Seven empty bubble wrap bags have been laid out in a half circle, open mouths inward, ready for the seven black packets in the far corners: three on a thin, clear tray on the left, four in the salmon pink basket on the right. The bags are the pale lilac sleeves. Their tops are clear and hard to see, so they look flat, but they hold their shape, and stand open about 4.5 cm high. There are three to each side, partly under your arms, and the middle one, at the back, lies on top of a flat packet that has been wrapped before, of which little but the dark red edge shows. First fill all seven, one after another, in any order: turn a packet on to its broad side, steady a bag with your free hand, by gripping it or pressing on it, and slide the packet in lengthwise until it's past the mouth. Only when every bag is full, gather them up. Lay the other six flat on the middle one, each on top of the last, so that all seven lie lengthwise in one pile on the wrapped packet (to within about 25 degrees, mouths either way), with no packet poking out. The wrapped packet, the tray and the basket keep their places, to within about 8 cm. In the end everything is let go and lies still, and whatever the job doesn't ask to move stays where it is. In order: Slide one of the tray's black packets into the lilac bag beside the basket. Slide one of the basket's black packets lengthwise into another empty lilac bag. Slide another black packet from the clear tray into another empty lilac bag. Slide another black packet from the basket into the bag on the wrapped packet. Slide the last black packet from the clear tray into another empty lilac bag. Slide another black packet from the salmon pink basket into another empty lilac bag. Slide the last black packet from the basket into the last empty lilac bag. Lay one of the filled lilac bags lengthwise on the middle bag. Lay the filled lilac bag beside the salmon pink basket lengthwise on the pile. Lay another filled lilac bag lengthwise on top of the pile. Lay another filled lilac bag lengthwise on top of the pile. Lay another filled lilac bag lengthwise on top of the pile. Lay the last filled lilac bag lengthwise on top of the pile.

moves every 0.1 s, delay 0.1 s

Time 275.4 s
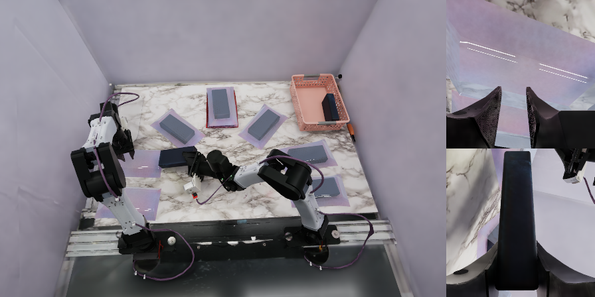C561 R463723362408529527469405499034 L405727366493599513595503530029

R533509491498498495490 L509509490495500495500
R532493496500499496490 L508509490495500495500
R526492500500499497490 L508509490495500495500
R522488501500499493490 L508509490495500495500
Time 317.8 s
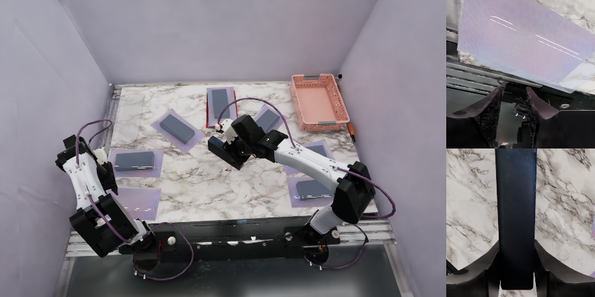C561 R511707355450579534558501582034 L403713322497600508592499538029

R490500469502495499490
R489501470502495500490
R487503465502494499490
R491502471502496500490
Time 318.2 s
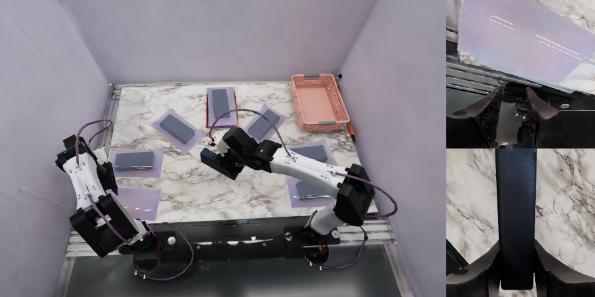C561 R505709345448580529550501586034 L403713322497600508592499538029

R492510475502496500490
R495519480502498500490
R495526481502498500490
R495520485
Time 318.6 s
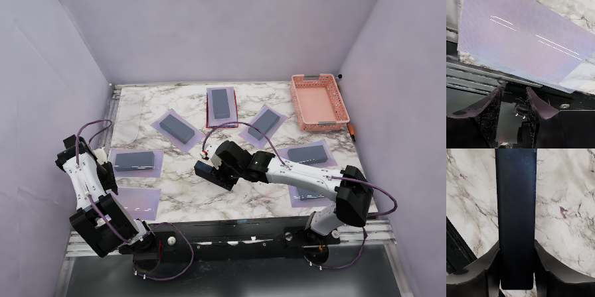C561 R501714335446581525544502590034 L403713322497600508592499538029

R496519492
R498519501
R501523503
R503525503501502498490
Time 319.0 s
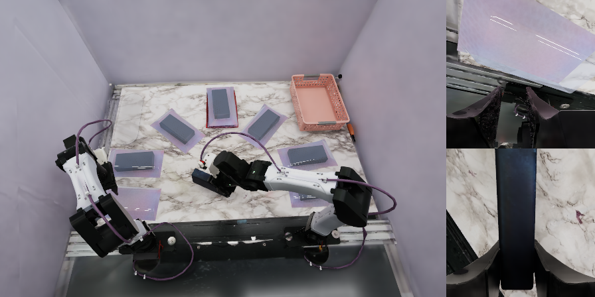C561 R499719331444579524541502591034 L403713322497600508592499538029

R503522503501502498490
R503518503
R503515503
R504514502
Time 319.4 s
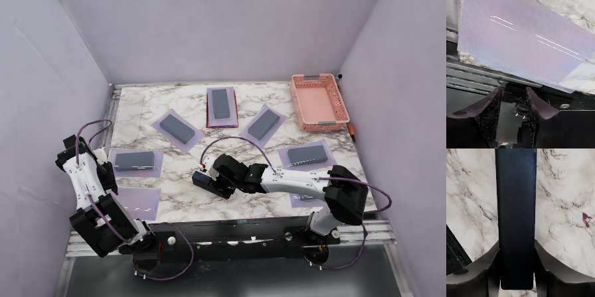C561 R498724331444579524541502591034 L403713322497600508592499538029

R505515502501502498490
R506516502501502497490
R506513502501502497490
R506511502501502497490
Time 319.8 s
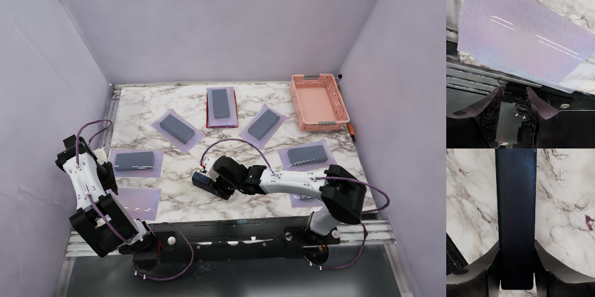C561 R498727331444579524541502591034 L403713322497600508592499538029

R506508501501502498490
R507507501501502497490
R507507501501502497490
R507506501501502497490
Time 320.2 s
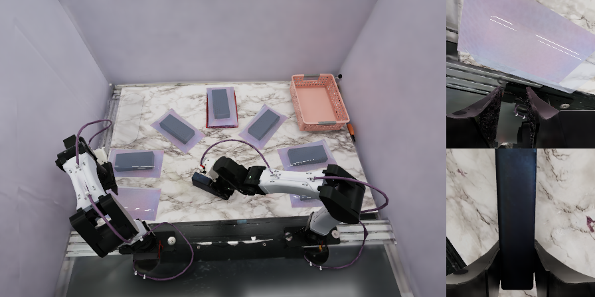C561 R498728332443579524542502591034 L403713322497600508592499538029

R507506501501501497490
R505505500
R503502500
hold
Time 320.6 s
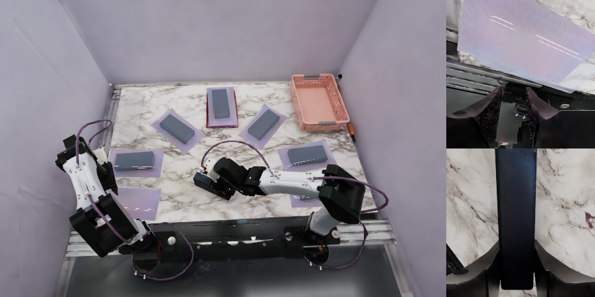C561 R499729332445580526543500590034 L403713322497600508592499538029

hold
hold
R501501499499500500519
R501501499500500500519
R500501499500500500518
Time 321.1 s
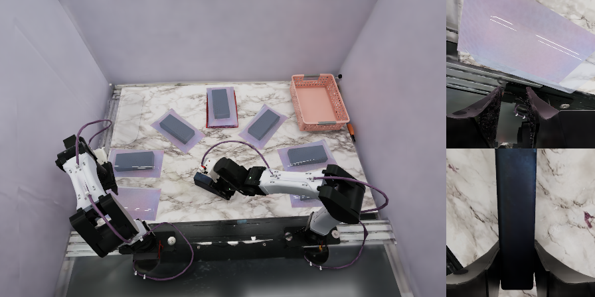C561 R499729332445580526543500590042 L403713322497600508592499538029

hold
R502501499
R502501499
hold
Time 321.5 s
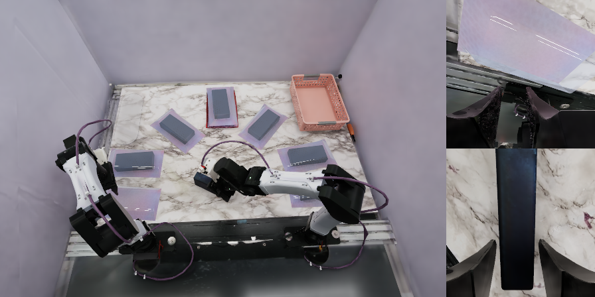C561 R499729332445579526543500590052 L403713322497600508592499538029

R496496502503500507500
R492492505507500515500
R490489505510500522500
R486480507514500528500
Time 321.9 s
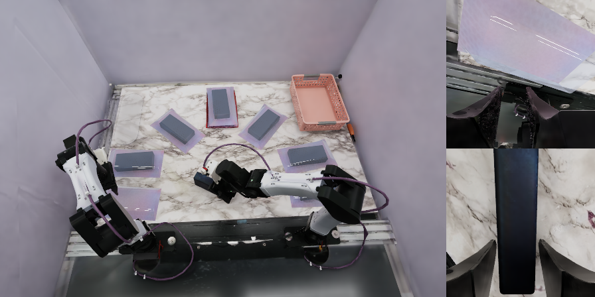C561 R501732332443578527543500590052 L403713322497600508592499538029

R481474509516500532500
R479474510517500534500
R480473509517499535500
R481470508518499535500
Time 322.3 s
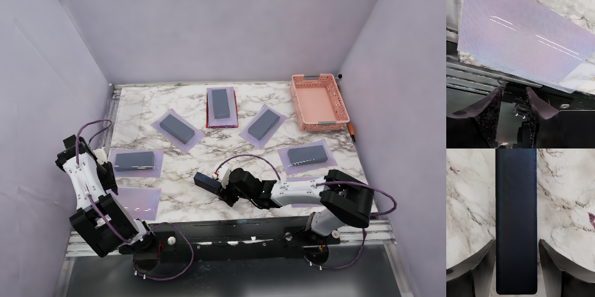C561 R501733331430563534544500590052 L403713322497600508592499538029

R483473508516499531500
R485478507513499525500
R489483506510499520500
R491484504509499517500
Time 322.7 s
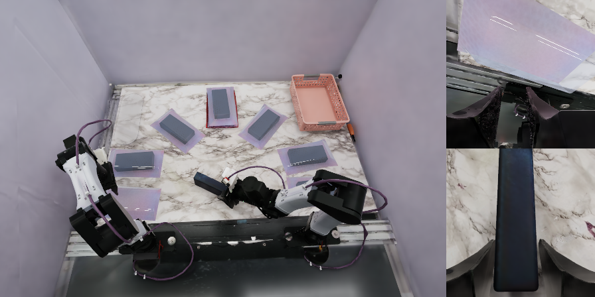C561 R500733332418540541544500590052 L403713322497600508592499538029

R493486502508499514500
R494489502507499513500
R496491501506499512500
R496492501505499510500
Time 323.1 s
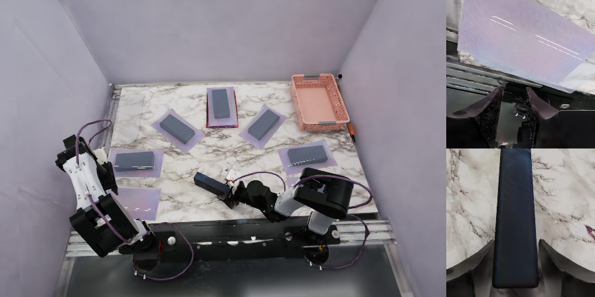C561 R500733332415530542544500590052 L403713322497600508592499538029

R495490501505499508500
R493486502504499507500
R494487502504499505500
R496492502503499503500
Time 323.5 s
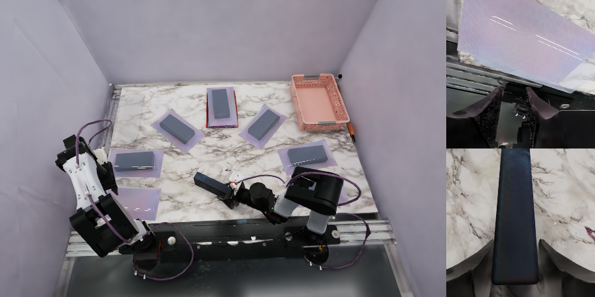C561 R500733332413525543545500589052 L403713322497600508592499538029

R496494501502499502500
R497495501
R497497500
R497498500
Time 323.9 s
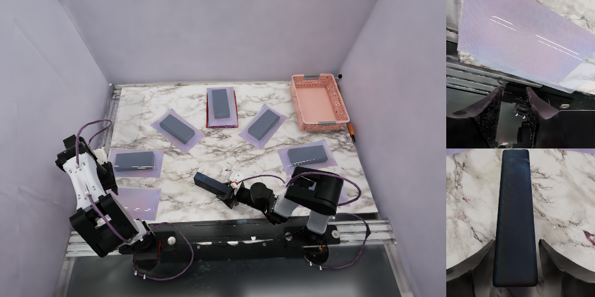C561 R499732332413522544545500589052 L403713322497600508592499538029

R498498500
R498499500
R498499500
R498499500
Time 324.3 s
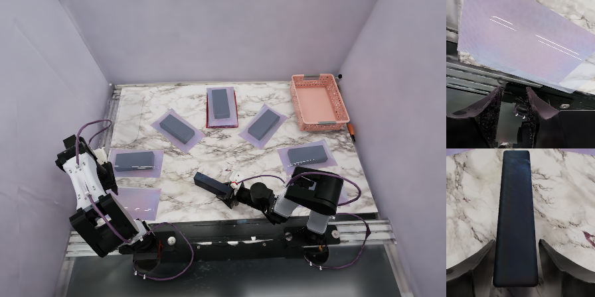C561 R499732332413522543544499590052 L403713322497600508592499538029

R498499500
R498499501
R498499501
R499499501
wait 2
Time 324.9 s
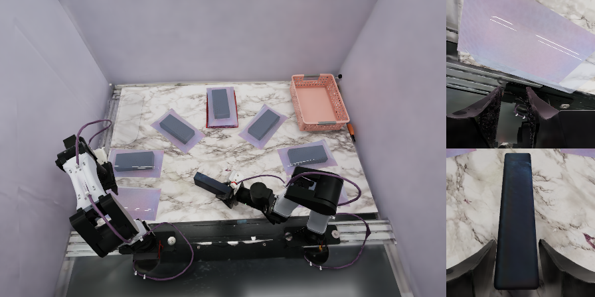C561 R499731332412522543544499590052 L403713322497600508592499538029

hold
R500500500500500500460
R500500500500500500460
R500500500500500500460
R500500500500500500468
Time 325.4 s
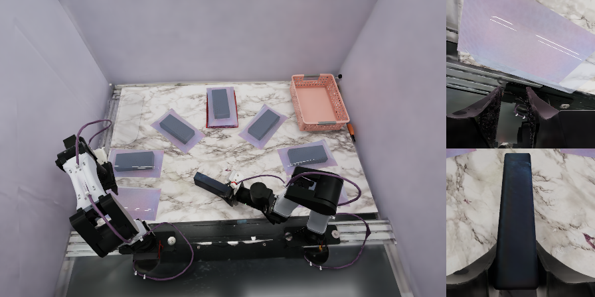C561 R499731332412522543544499590034 L403713322497600508592499538029

R500500500500500500468
R500500500500500500468
R499486499498500500490
R499471499497500500490
R498457498495500500490
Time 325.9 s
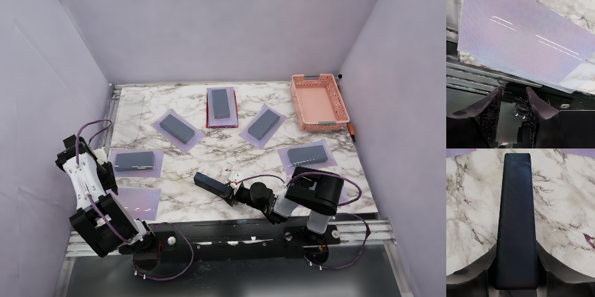C561 R499731332412523543544499590034 L403713322497600508592499538029

R498460499496500502490
R494472496488500501490
R494492492479500498490
R493501489471500496490
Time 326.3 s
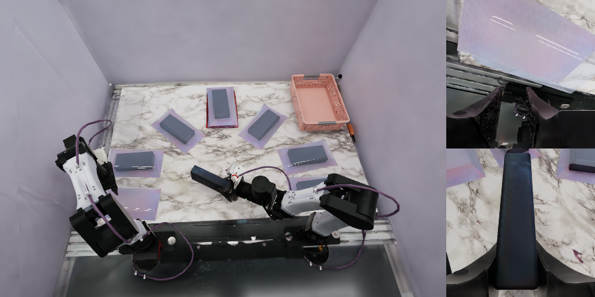C561 R497718332411521542543503590034 L403713322497600508592499538029

R491495489469501500490
R489490490468502502490
R490490490468503503490
R490489490467503503490
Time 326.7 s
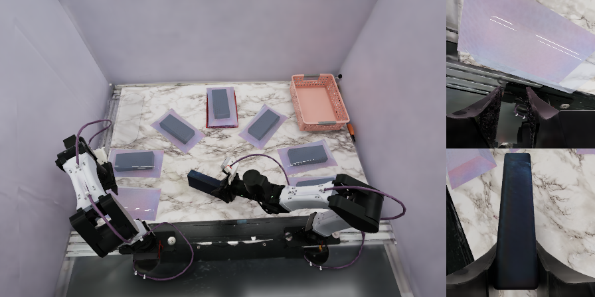C561 R494718329412534534543524587034 L403713322497600508592499538029

R490488489467502503490
R489487490467502503490
R488487490467502503490
R488490489467502502490
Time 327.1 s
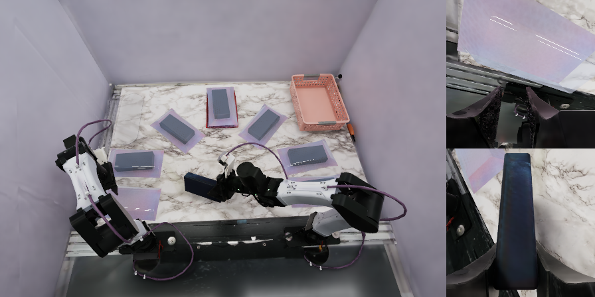C561 R490716327412541525544548576034 L403713322497600508592499538029

R489493488466502501490
R489493488466502501490
R489491488466502501490
R488489489467502502490
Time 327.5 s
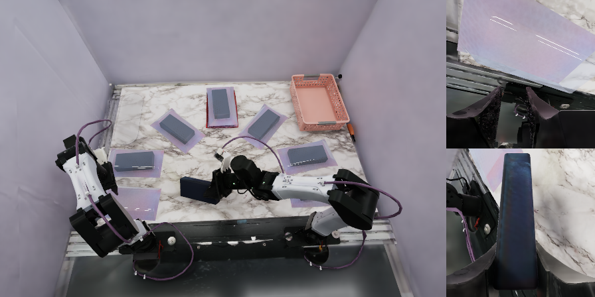C561 R487714324413547513545567559034 L403713322497600508592499538029

R488488488467502502490
R488488488467502502490 L500508500
R488487489466501502490 L500517499
R488487489466501502490 L500525499
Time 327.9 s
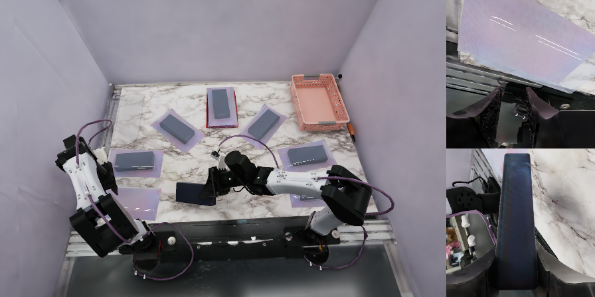C561 R483713321413548501545581537034 L403713322497600508592500538029

R488486490466501502490 L501530498
R485500490468501502490 L500530499
R484512491472501502490 L499528501
R486514494479501502490 L498522501
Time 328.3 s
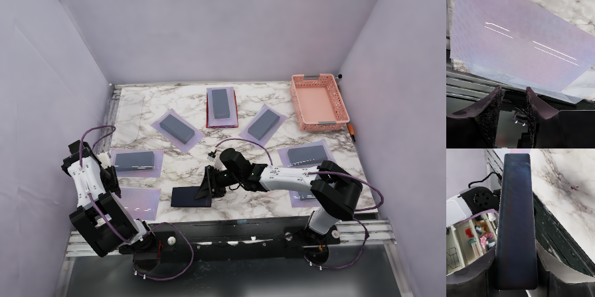C561 R479713318413548489546588512034 L403721321498600507592499538029

R484511497487501504490 L498517502
R483502498493500506490 L498514502
R481499499497500507490 L500513500
R483500500498499506490 L501513498
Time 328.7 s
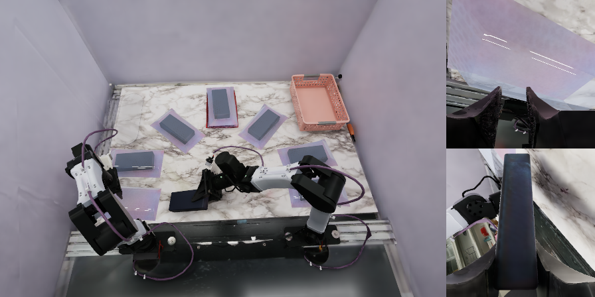C561 R476721318414548485548587499034 L403725322497600509592500538029

R483497499499499505490 L501511498
R485494500499499506490 L501510498
R486493501499500506490 L502509497
R487494500499500505490 L502509497
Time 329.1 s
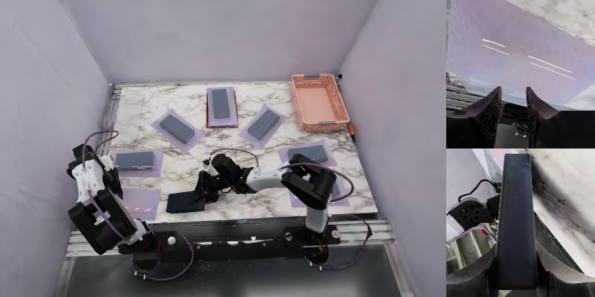C561 R473725317413547484548588499034 L402727323497600509592500538029

R487496500499500504490 L502509496
R488497500499500504490 L502509497
R491497500499500503490 L502508496
R493496500 L502507496
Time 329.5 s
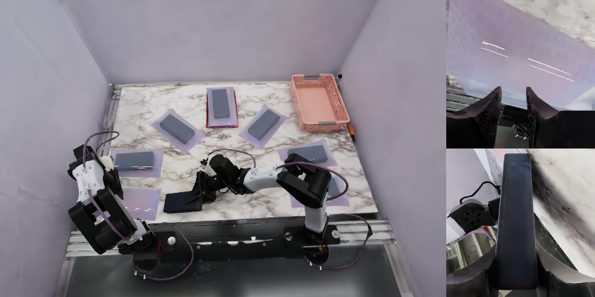C561 R471725318412545483546589499034 L402728323497600509592500538029

R495496500 L502507496
R496495500 L503507496
R496495499 L503507496
R496495500 L502506496
R496495500 L502506496
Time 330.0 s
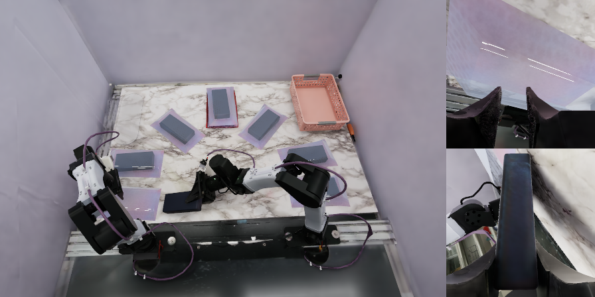C561 R470725318412544483545589499034 L402728323497600509592500538029

R496496501 L502506496
R498496501 L502506496
R499498500 L503506496
L502506496
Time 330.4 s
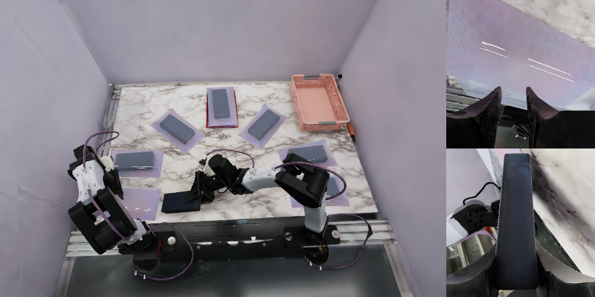C561 R470725318412544483545589498034 L402728323497600509592500538029

L502506496
L503506496
L502506496
L502506496
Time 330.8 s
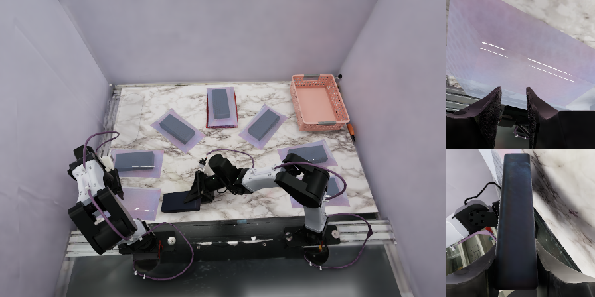C561 R469724318411543483544590498034 L402728323497600509592500538029

L502506496
R495505502500501499490 L502506496
R489510505500502499490 L502506496
R484512505 L502506496
R482511506 L502506496
R484508504499502498490 L503506496
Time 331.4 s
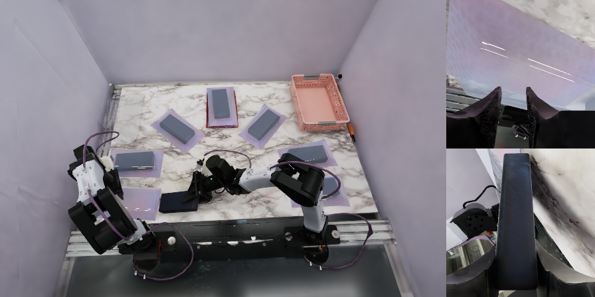C561 R466726318411543483544590498034 L402728323497600509592500538029

R488508502498502496490 L503506496
R488501501499501498490 L503506496
R487495500499501500490 L502506496
R491493498499500503490 L502506496
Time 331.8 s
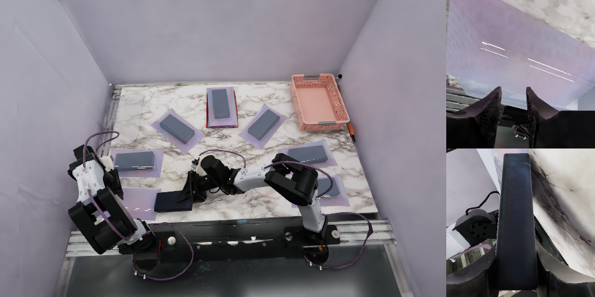C561 R461726318410541483542591498034 L402728323497600509592500538029

R494493496499499507490 L502506496
R496499498499500506490 L503506496
R495501499499500507490 L503506496
R495502499500500506490 L502506496
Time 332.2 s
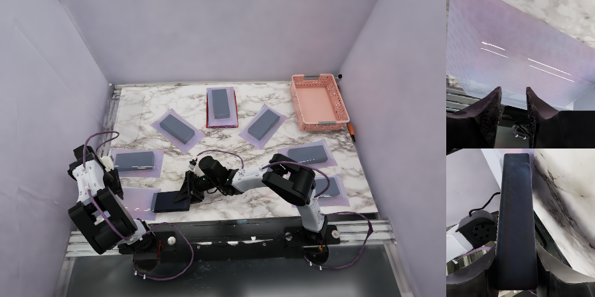C561 R459726318409539483540592497034 L402728323496600509592500538029

R496502500500500505490 L502506496
R496503500500500504490 L503506496
R497503500500500504490 L503506496
R498502500500500503490 L503506496
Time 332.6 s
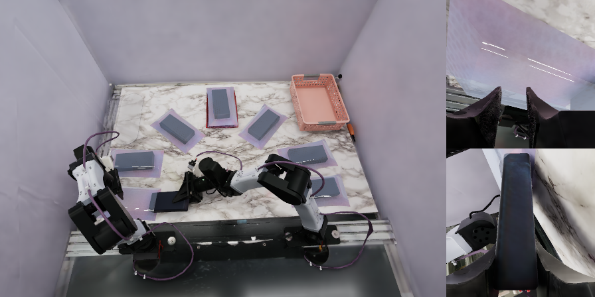C561 R458727318408536484537593497034 L402728323496600509592500538029

L503506496
L503506496
L503506496
L503506496
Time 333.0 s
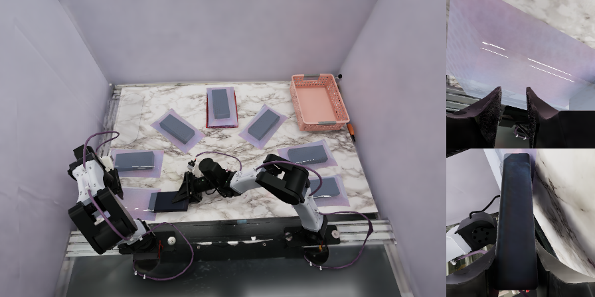C561 R457727318408535483535593498034 L402728323496600509592500538029

L503506496
L503506496
L503506496
R501500500499500500540 L503506496
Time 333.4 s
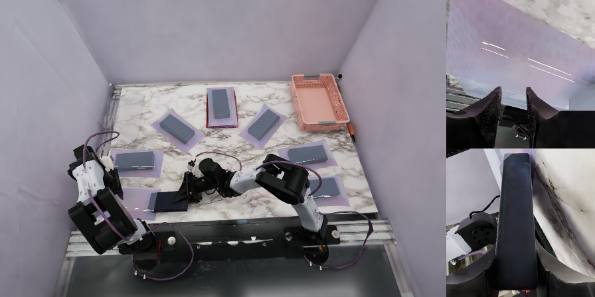C561 R457727318408534483535594498034 L402728323496600509592500538029

R501500500499500500540 L503506496
R501500500499500500540 L503506496
R502504499500500498515 L503506496
R503507498500499497510 L503506496
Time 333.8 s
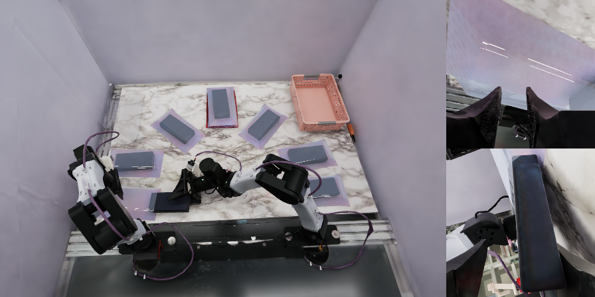C561 R457726319406531484532595497075 L402728323496600509592500538029

R503507498500499497506 L503506496
R503507498500499497500 L503506496
R503507498500500497500 L503506496
R503507498500499497500 L503506496
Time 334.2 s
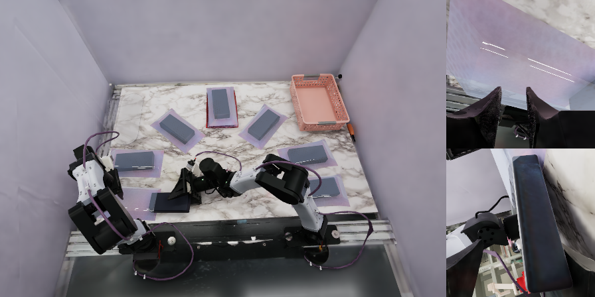C561 R457726319406532484532595497083 L402728323496600509592500538029

R504512498499500489500 L503506496
R504516498498500481500 L503506496
R501517499498500477500 L503506496
R496510501499500477500 L503506496
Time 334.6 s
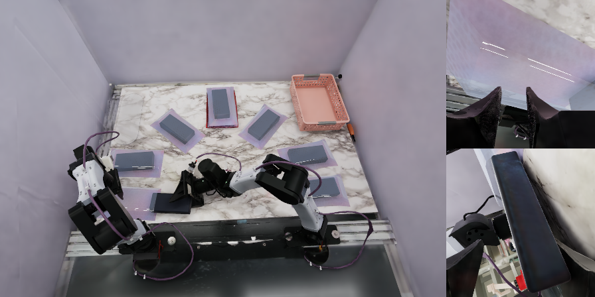C561 R458730317410541482542591495083 L402728323496600509592500538029

R497513501499501475500 L503506496
R499517500500500474500 L503506496
R497514501501500477500 L503506496
R493510502502500480500 L503506496
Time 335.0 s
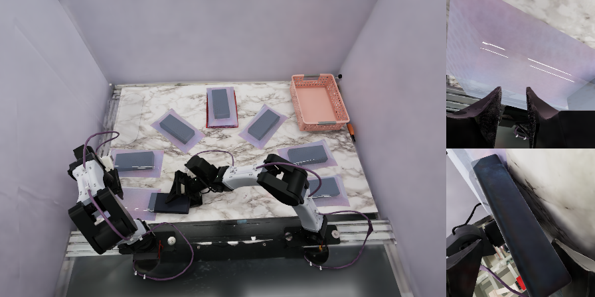C561 R456732317420557480559581494083 L402728323496600509592500538029

R507501505502500489500 L503506496
R522493506502500497500 L503506496
R534492505 L503506496
R541492503502500502500 L503506496
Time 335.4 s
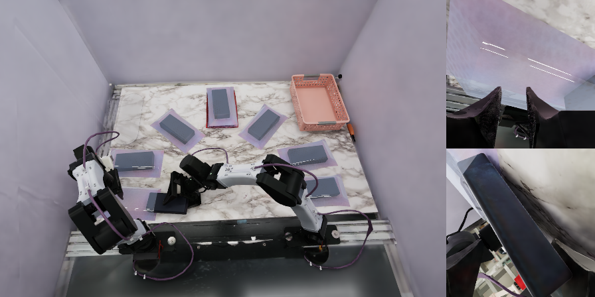C561 R457732316426564479567575496083 L402728323496600509592500538029

R537487506504501507500 L503506496
R534483506505500513500 L503506496
R528480505505501520485 L503506496
R521477506505501527485 L503506496
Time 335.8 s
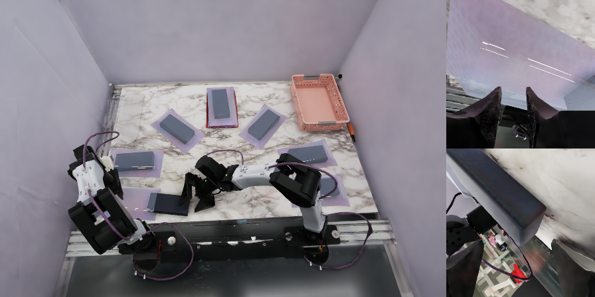C561 R470732315425563479565576495081 L402728323496600509592500538029

R517483505505501526473 L503506496
R512484505505500524484 L503506496
R511488504504501519489 L503506496
R506486506504501517500 L503506496
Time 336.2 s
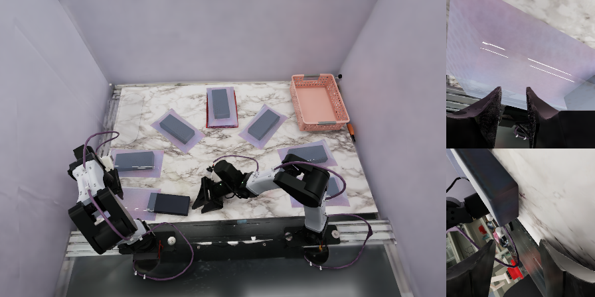C561 R479734314416551480552585496053 L402728323496600509592500538029

R496487507503501513500 L503506496
R489488508502501509500 L503506496
R484490508501501507500 L503506496
R487493507500501504500 L503506496
